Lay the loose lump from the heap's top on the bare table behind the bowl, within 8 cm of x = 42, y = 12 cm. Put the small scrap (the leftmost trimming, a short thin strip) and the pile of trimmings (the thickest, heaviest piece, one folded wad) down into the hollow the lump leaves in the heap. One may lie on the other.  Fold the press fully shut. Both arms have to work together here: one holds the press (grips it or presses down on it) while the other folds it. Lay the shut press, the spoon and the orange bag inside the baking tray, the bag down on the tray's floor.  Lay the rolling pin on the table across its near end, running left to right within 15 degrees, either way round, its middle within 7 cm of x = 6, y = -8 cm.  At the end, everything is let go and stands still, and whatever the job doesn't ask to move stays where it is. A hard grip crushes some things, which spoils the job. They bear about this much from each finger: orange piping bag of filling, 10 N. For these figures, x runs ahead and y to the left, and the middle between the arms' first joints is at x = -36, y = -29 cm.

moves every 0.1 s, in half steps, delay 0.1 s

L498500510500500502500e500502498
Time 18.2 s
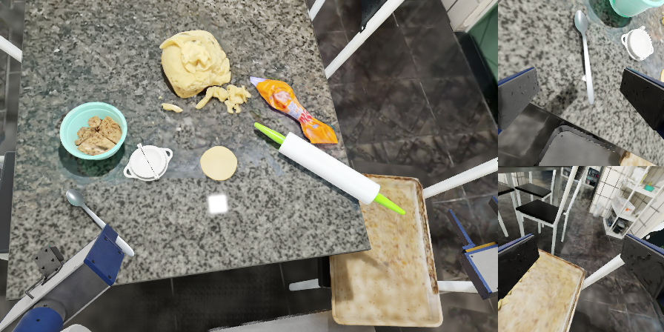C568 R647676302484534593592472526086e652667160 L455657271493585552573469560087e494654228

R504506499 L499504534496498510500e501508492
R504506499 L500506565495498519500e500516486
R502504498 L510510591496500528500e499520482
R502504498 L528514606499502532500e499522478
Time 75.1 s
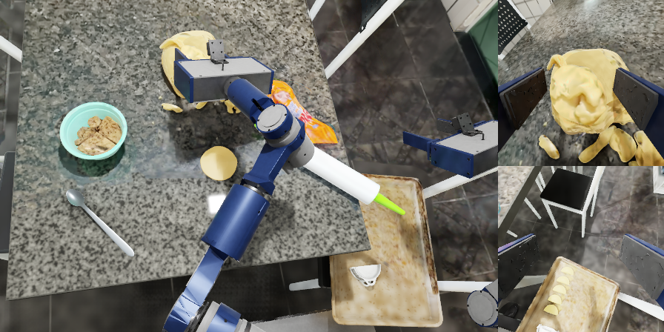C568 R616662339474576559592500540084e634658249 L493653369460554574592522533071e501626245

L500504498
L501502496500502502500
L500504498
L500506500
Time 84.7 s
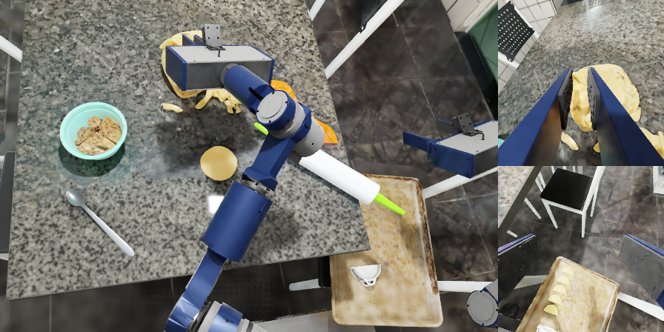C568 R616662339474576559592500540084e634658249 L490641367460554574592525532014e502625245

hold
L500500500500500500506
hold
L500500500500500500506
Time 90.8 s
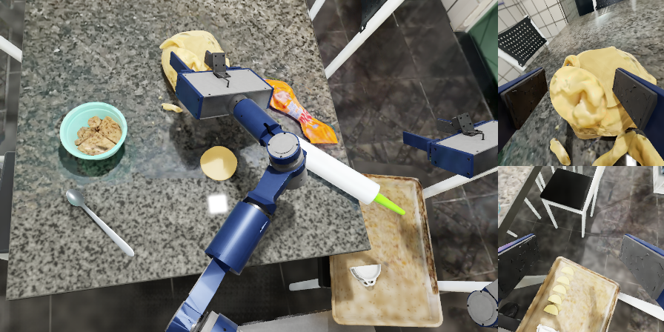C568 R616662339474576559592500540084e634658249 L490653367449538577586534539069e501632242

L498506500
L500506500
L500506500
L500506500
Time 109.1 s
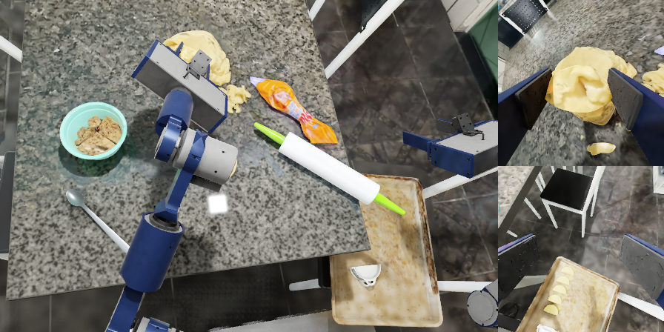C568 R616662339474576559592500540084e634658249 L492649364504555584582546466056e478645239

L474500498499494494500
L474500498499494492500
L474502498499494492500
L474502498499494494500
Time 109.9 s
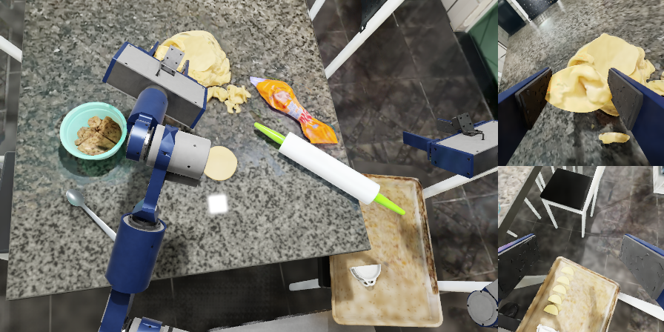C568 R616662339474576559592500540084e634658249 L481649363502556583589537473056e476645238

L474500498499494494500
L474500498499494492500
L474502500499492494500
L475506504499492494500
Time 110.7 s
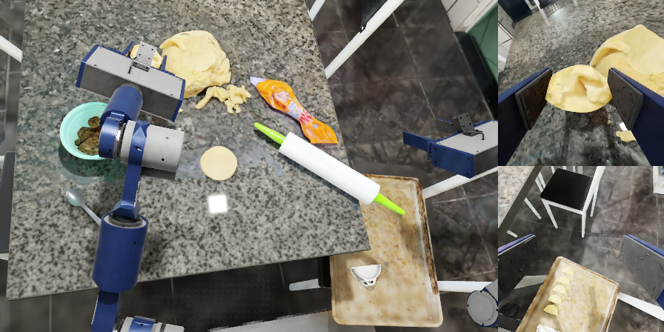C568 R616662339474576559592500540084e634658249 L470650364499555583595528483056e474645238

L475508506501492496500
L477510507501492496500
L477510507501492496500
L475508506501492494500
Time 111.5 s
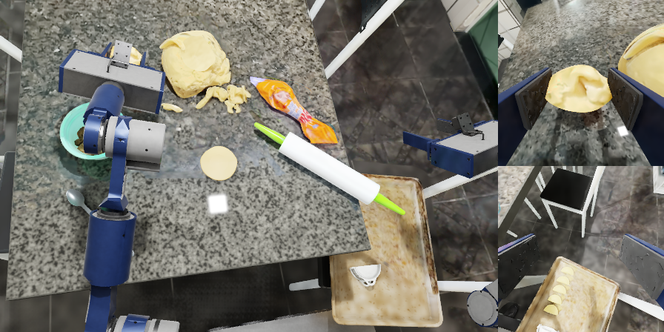C568 R616662339474576559592500540084e634658249 L459654367493555583598521495056e472644239

L475508504501494496500
L475508504501492496500
L477508507501492496500
L477510507501492494500
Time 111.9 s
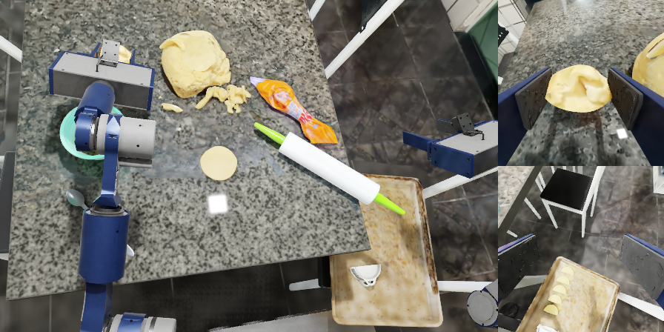C568 R616662339474576559592500540084e634658249 L453656368490555583598518500056e471643239

L475510506501492494500
L475508506501492496500
L475510506501494496500
L477510507501496496500
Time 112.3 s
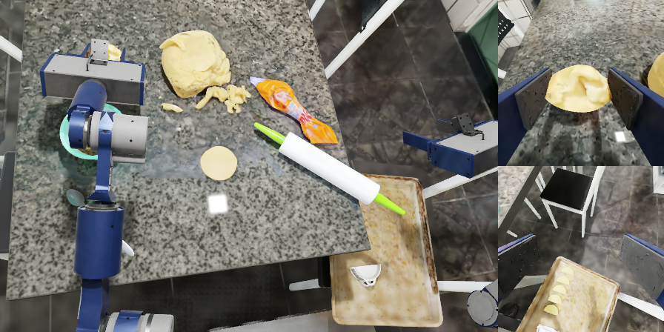C568 R616662339474576559592500540084e634658249 L448658369487555582599514506056e470642240

L477512507501494496500
L479512507503494496500
L479512507503496496500
L477514505500496498500
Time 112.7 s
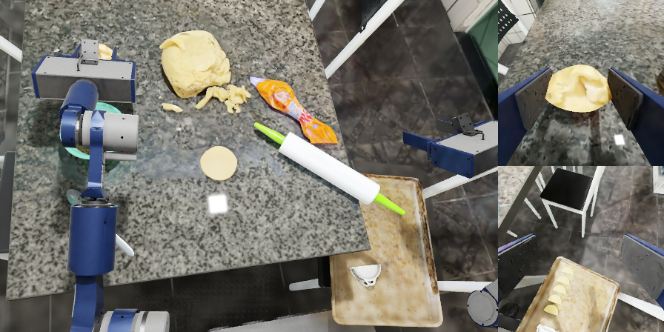C568 R616662339474576559592500540084e634658249 L443660371486555583599511510056e469641240

L477514505501496496500
L477512507501496496500
L477512507501494496500
L479512507503494496500
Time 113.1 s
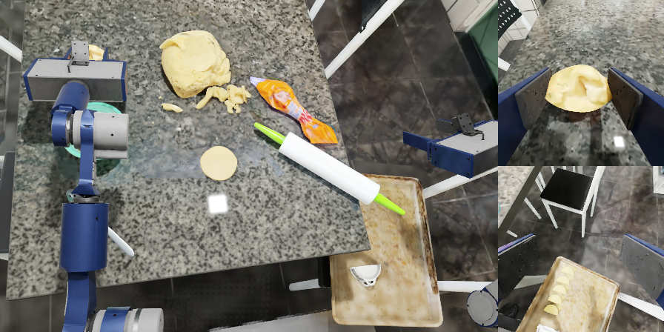C568 R616662339474576559592500540084e634658249 L438663372485555582599508513056e467640240

L481516505
L481520503
L490518502
L498518500
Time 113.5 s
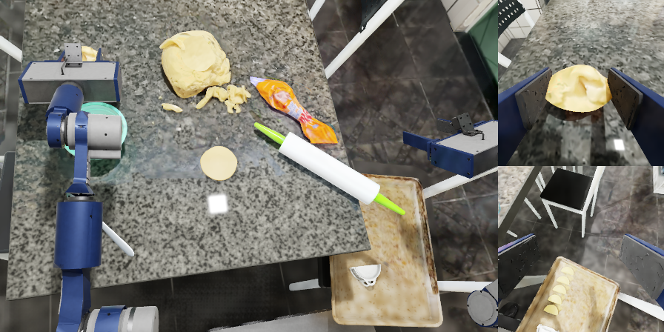C568 R616662339474576559592500540084e634658249 L434667373484554583599507515056e465640241

L500512500500500500522
L498502500500500500522
L500500500498500500507
hold
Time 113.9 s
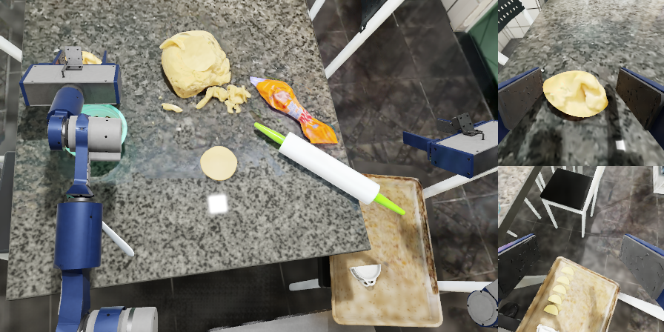C568 R616662339474576559592500540084e634658249 L434668373484554583599507515077e465640240

hold
hold
L501490494
L502480490
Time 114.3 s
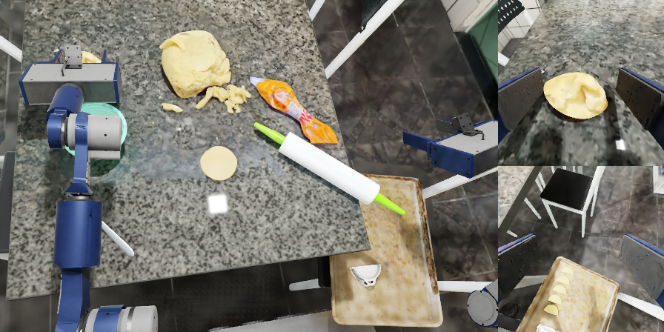C568 R616662339474576559592500540084e634658249 L434668373484554582599507515077e465640241

L502478490
L502476490
L504478490
L504478490
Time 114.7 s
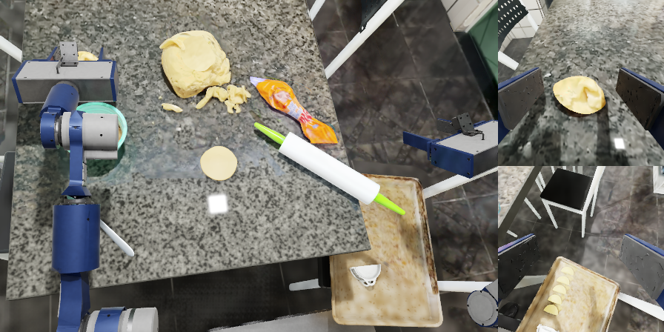C568 R616662339474576559592500540084e634658249 L434663371483554582599507515077e465641240

L502476490500500500495
L502476490500500500495
L501488494500500500492
L500498498500500500492
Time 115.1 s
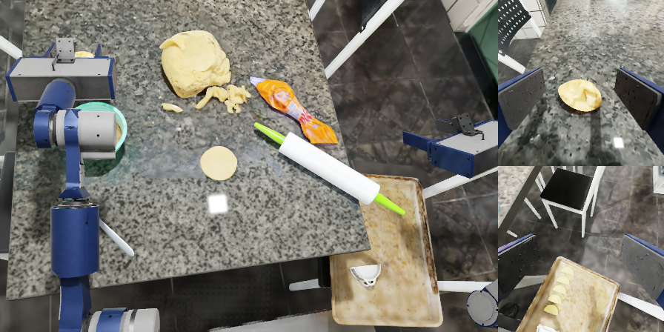C568 R616662339474576559592500540084e634658249 L435658369483554583599507515072e466641240

L500500500500500500492
L500500500500500500492
L500500500500500500492
L500500500500500500492
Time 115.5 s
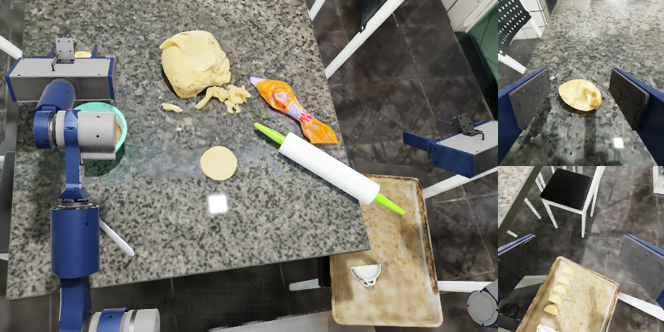C568 R616662339474576559592500540084e634658249 L435658369483554582599507515061e466641240

L500500500500500500492
L502500500500500500492
L500500500500500500492
L500500500500500500492
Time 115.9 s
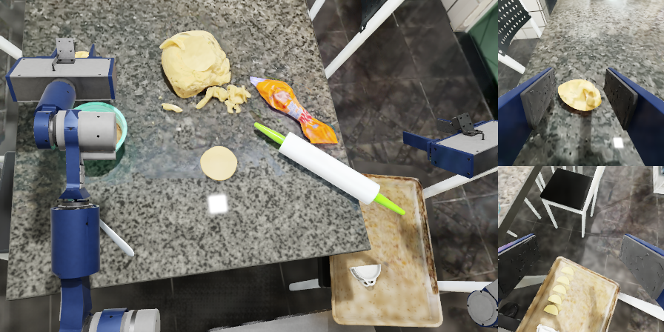C568 R616662339474576559592500540084e634658249 L435658369483554582599507515049e466641240

L500500500500500500492
L500500500500500500495
hold
hold
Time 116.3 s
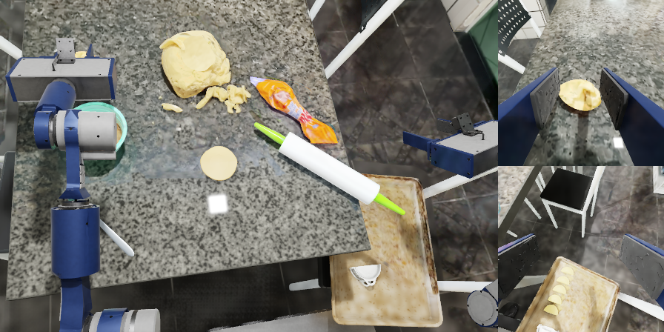C568 R616662339474576559592500540084e634658249 L435658369483554582599507515041e466641240

hold
L500500500500500500526
L500500500500500500527
L500500500500500500508
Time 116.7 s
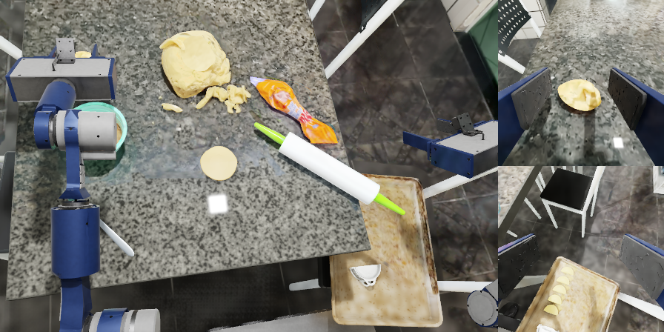C568 R616662339474576559592500540084e634658249 L435658369483554582599507515063e466641240

hold
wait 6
L519496497498504498500e496500499
L569492488491514493500e486498502
L628494469479526491500e473494502
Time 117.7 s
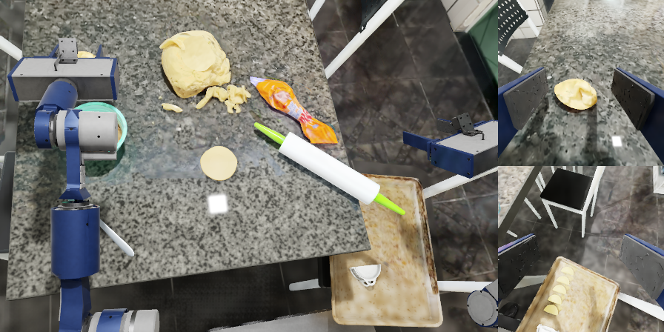C568 R616662339474576559592500540084e634658249 L439657368487556582599506512067e465641240

L667508439469534491500e467492501
L676528410464540496500e469492501
L647538399463538502500e476494500
L589530425475524502500e486494502
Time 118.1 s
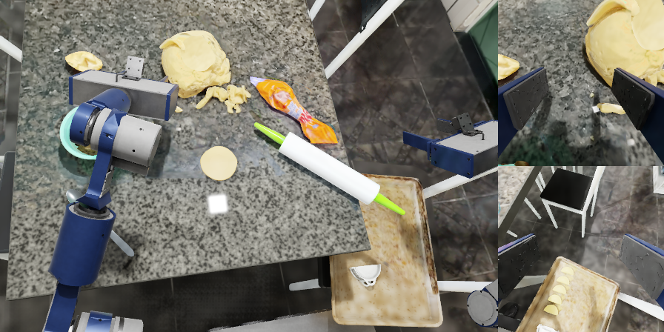C568 R616662339474576559592500540084e634658249 L474661353509574567599500486067e459640240

L533512471492508501500e492500499
L505504495
hold
hold
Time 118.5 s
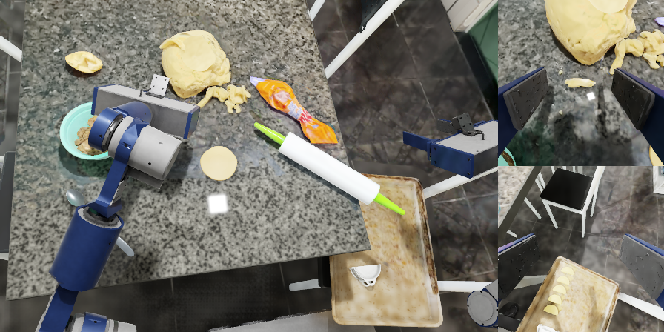C568 R616662339474576559592500540084e634658249 L481663347513578561598500479067e457640240

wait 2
L502510502500502500495
L501522504500502500495
L501524506
L501524506
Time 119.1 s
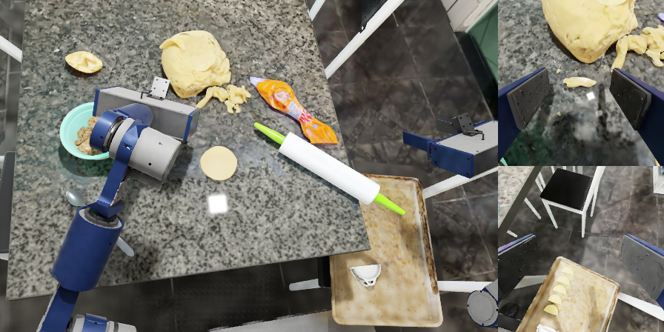C568 R616662339474576559592500540084e634658249 L481666347514578561598500478064e457640239

L501524506
L501524508
L501516506
L502510502
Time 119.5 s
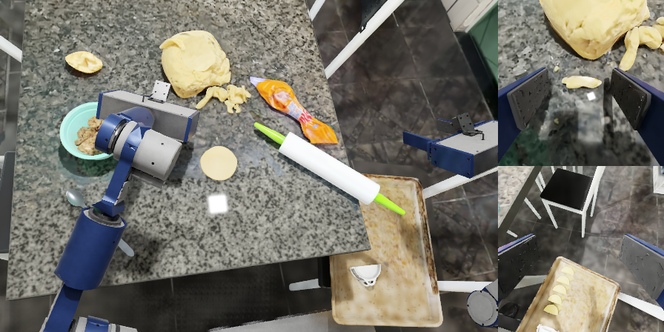C568 R616662339474576559592500540084e634658249 L481671349514578561598500478064e458641239

L502506502
L502506502
L500504500500502500495
L500500500500502500495
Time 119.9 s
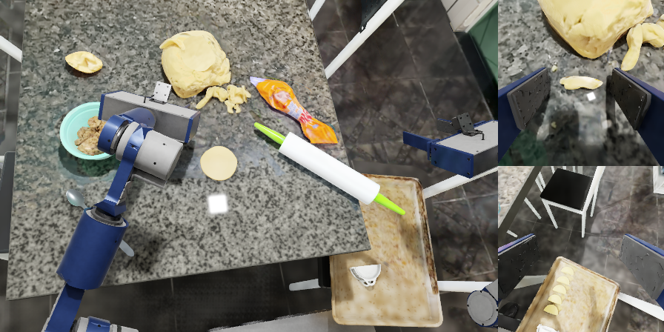C568 R616662339474576559592500540084e634658249 L482672349514578561597500478062e458642238

L500498500500500500492
L500500500500500500492
L500500500500500500492
L500498500500500500492
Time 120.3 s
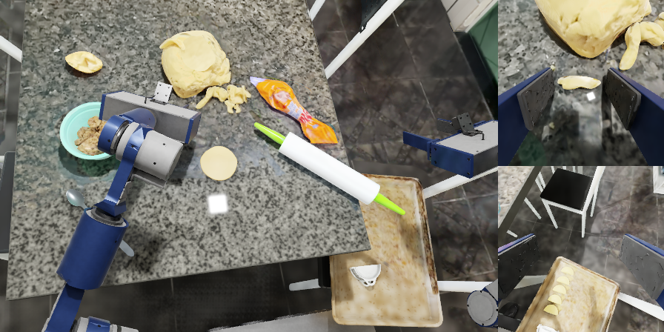C568 R616662339474576559592500540084e634658249 L482672349514578560597500477052e458642238

L500500500500500500492
L500500500500500500492
L500500500500500500492
L500500500500500500492
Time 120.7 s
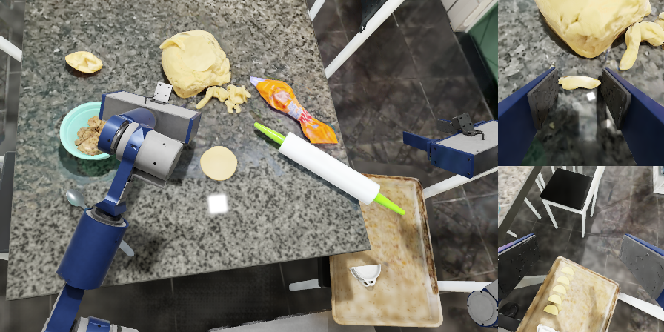C568 R616662339474576559592500540084e634658249 L482672349514578560597500477044e458642238

L500500500500500500492
L500500500500500500492
L500500500500500500495
L500500500500500500492
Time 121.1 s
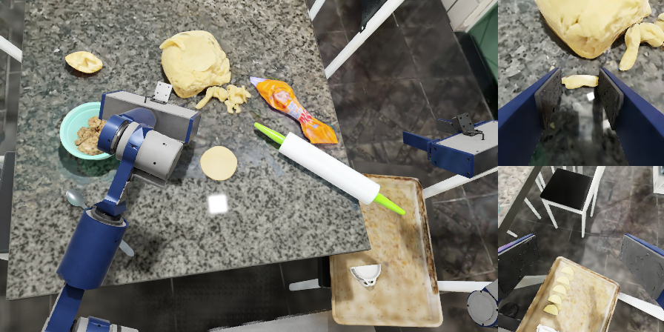C568 R616662339474576559592500540084e634658249 L482672349514578561597500477036e458642238

L500500500500500500492
L500500500500500500492
L500500500500500500492
L500500500500500500492
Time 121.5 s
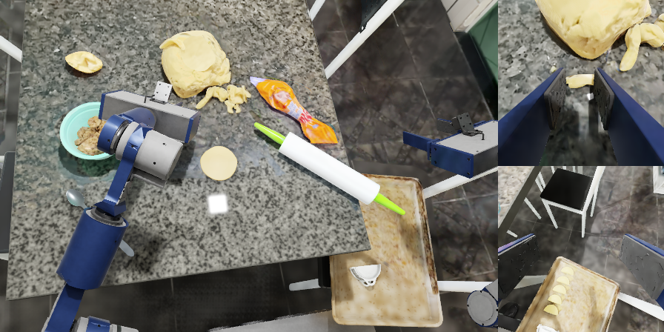C568 R616662339474576559592500540084e634658249 L482672349514578561597500477026e458642238

L500502500500500500492
L500500500500500500492
L500500500500500500492
L500500500500500500492
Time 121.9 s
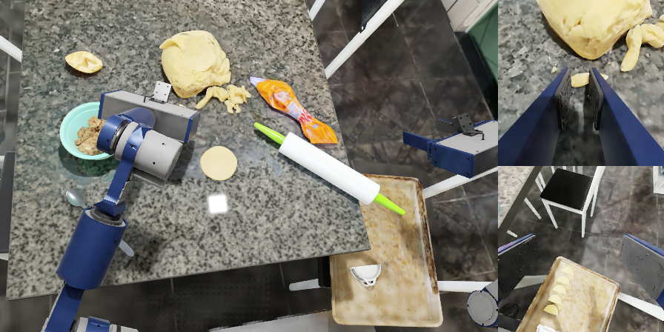C568 R616662339474576559592500540084e634658249 L481672349514578561597500477017e458642238

L500500500500500500493
L500500500500500500495
L500500500500500500495
L500500500500500500495
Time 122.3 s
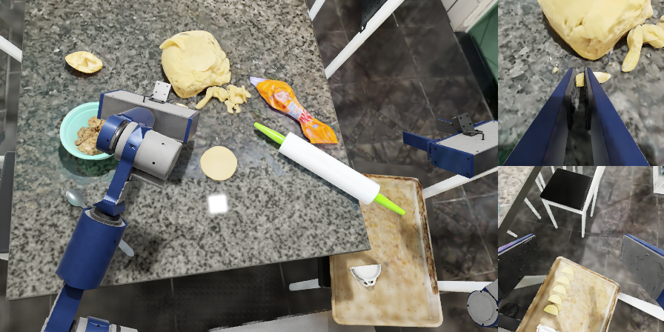C568 R616662339474576559592500540084e634658249 L481672350514578561597500477005e458642238

hold
hold
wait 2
L499490496
L497480493
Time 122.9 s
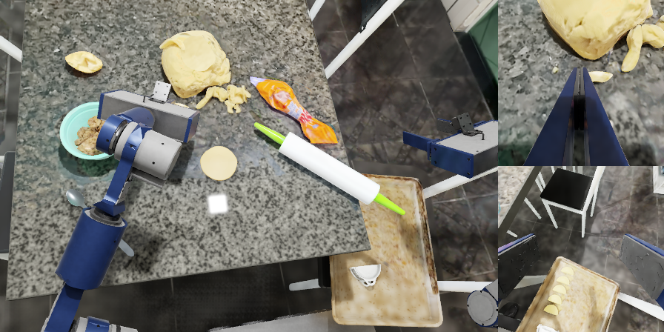C568 R616662339474576559592500540084e634658249 L481672349514578561597500477000e458642238

L497476493
L497476493
L497476495504500503500
L496474499506498503500
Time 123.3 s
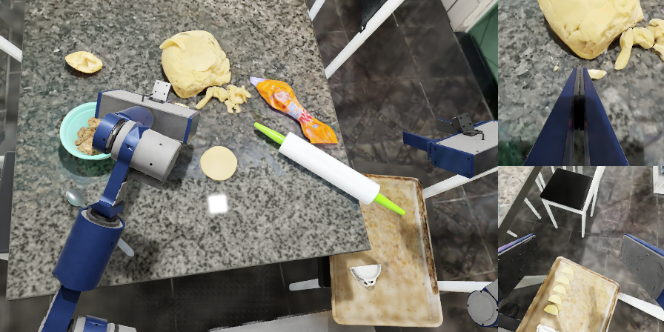C568 R616662339474576559592500540084e634658249 L481668347514578561597500477000e457641239

L498474500508498503500
L498474500508498503500
L498476500508498503500
L498474500508498503500
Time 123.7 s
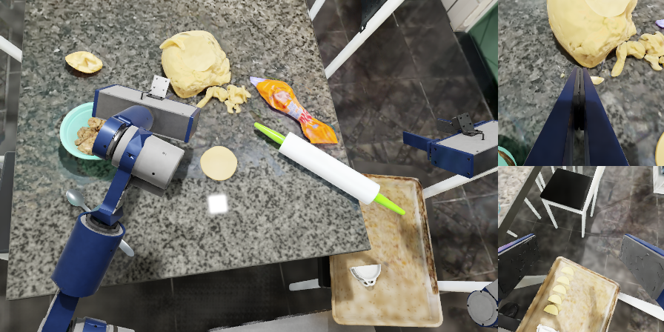C568 R616662339474576559592500540084e634658249 L481662347511575565598504479000e457642238

L500476502507498505500
L501476506509500505500
L503476509510500504500
L503476509510498504500
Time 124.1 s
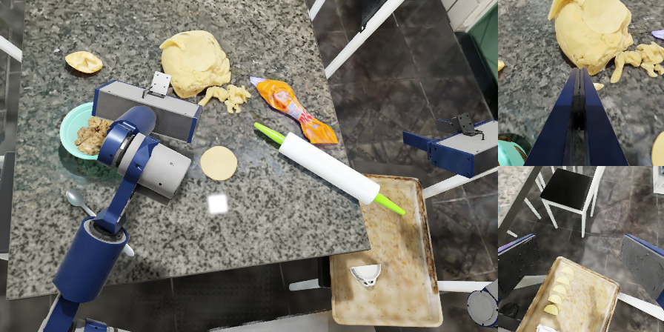C568 R616662339474576559592500540084e634658249 L481657348508572569598508480000e457642238

L501486506506498503500
L500496502
hold
hold
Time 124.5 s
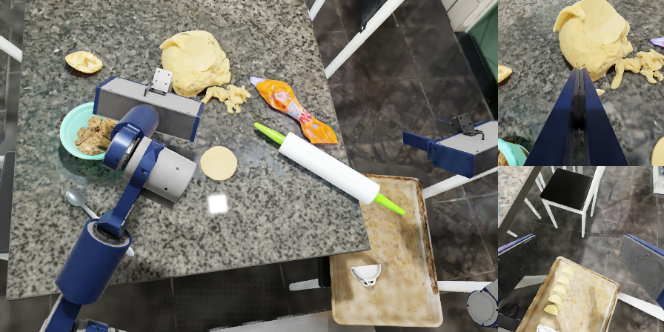C568 R616662339474576559592500540084e634658249 L481654349507569572598511481000e457642238

L500506500498516498540
L500512502499530496540
L498508502499518496523
L500508500498516498500
L502512500498522498500
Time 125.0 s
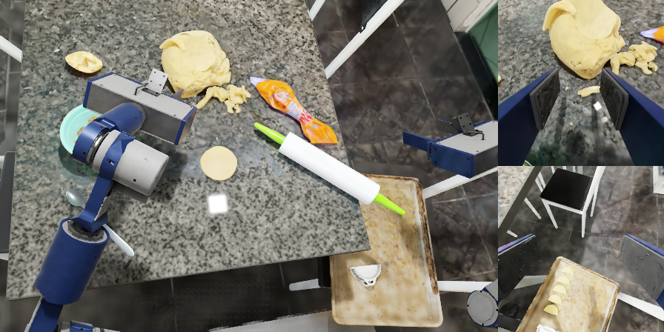C568 R616662339474576559592500540084e634658249 L482656349519570569594508466042e452641237

L500510500497520495500
L498508502498518498500
L498506502498518498500
L500506500498518498500
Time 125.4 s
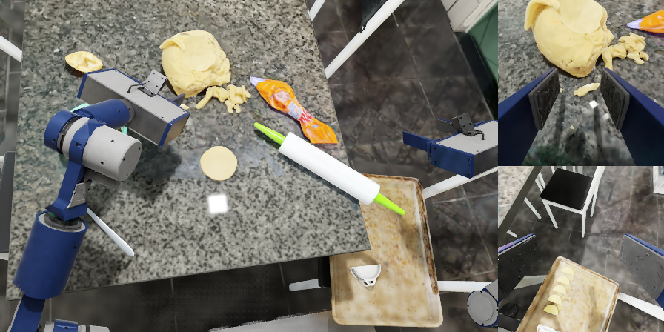C568 R616662339474576559592500540084e634658249 L482659349531571564587506451043e449639237

L500504500498514498500
L500506502498514498500
L500506502498514498500
L500504500498510498500
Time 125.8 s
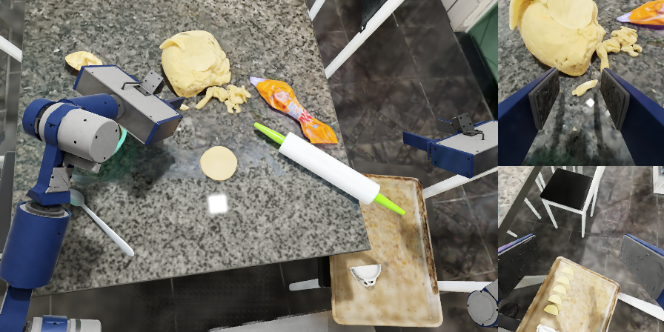C568 R616662339474576559592500540084e634658249 L482661349539571558580504441043e447635238

L500502500500510498500
L498504502500510498500
L498502502498508500500
L500500500498506500500
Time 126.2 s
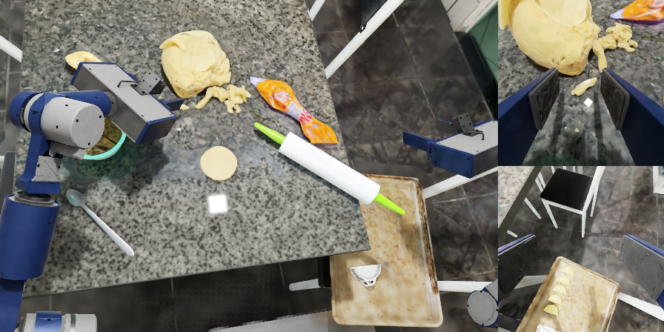C568 R616662339474576559592500540084e634658249 L482662349545571555576503435043e446632239

L502500500500506498500
L500504500500508498500
L500504500500510500500
L500502502498510500500
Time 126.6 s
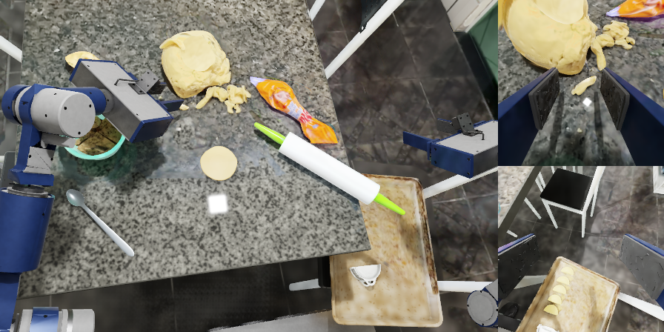C568 R616662339474576559592500540084e634658249 L482662349548571552572502431043e446630241

L498502502498508498500
L500500500500508498500
L500502500500508498500
L500502502500506498500
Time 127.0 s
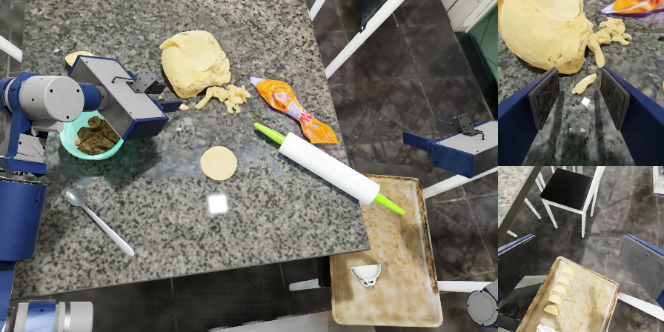C568 R616662339474576559592500540084e634658249 L482663349552571548567501426043e446626243

hold
hold
hold
hold
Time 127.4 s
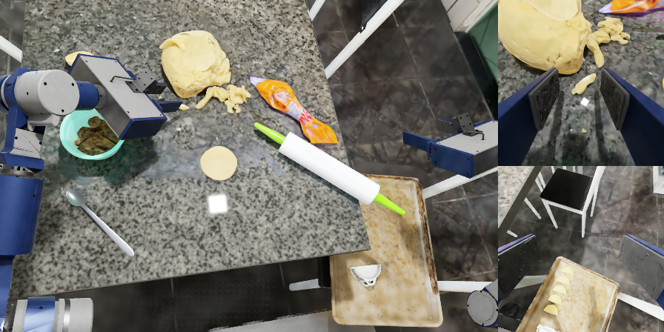C568 R616662339474576559592500540084e634658249 L482664349553570547566500425043e446625243

L504506501
L506512501
L506514503
L504508501
L504506501
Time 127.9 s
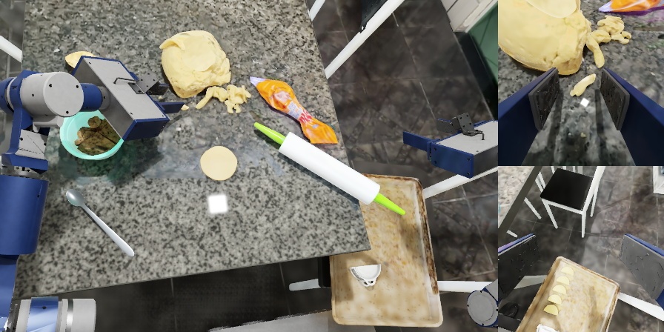C568 R616662339474576559592500540084e634658249 L483665349554570547566500425043e447625243

L504510503
L504510503
L504510501
L504508501
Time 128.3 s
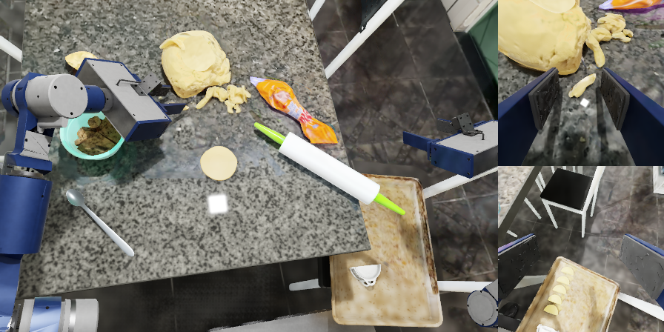C568 R616662339474576559592500540084e634658249 L483667350554570547566500425043e448626243

L502508502
L502506502
L502504500
L502506500
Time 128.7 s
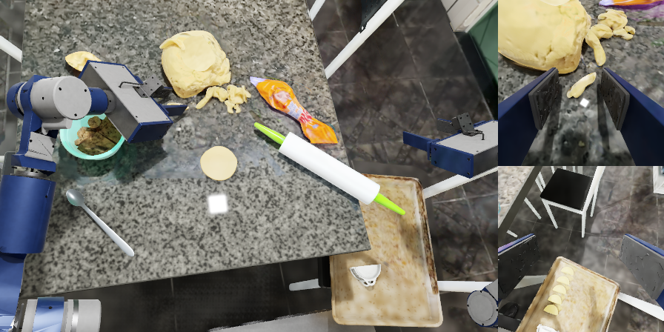C568 R616662339474576559592500540084e634658249 L484669350554570547566500425043e448626243

L502506502
L500504502
L500504500
L502504500
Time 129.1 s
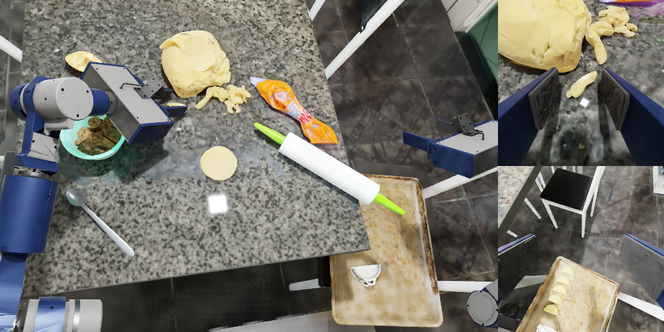C568 R616662339474576559592500540084e634658249 L484670350554570547566500425043e449626243

L502504500
L502502502
L500504502
L500504500
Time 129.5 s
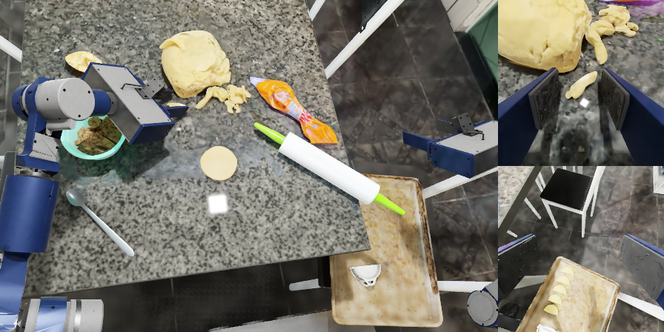C568 R616662339474576559592500540084e634658249 L484671350554570547566500425043e449627244

L500504500
L502504500
L502504500
L500504502
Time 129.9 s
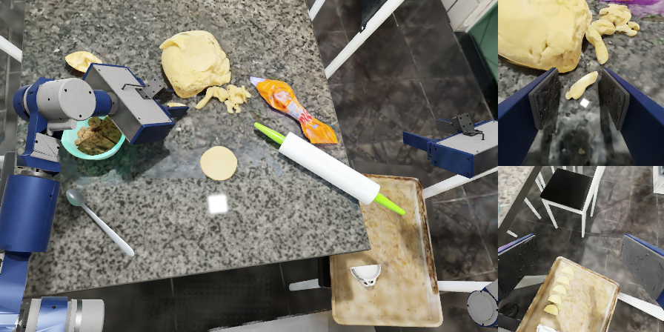C568 R616662339474576559592500540084e634658249 L485671351554570547566500425043e449627244

L500502500500500502495
L502498500500500500495
L500500500500502500492
L500500500500502500492
